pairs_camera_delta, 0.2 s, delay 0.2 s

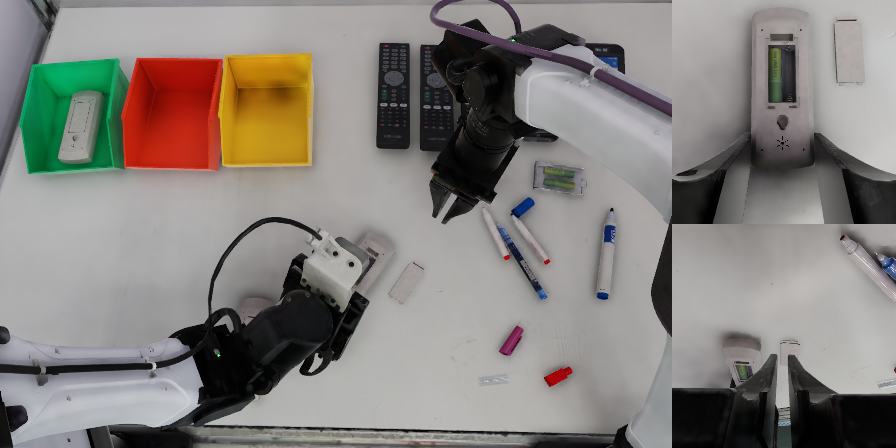R 144 -20 698, -4 41 91, 83 52 -20, 9. L 0 103 707, 51 -38 78, 80 53 -27, 49. Camera 703, -4 -42 -91

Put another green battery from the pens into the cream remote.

R: position x=+77 y=-73 z=+23 rotation rx=+1.8 ry=+0.2 rz=-3.8 grip=+14 | L: rotation rx=+0.0 ry=+0.1 rz=+0.0 grip=-18
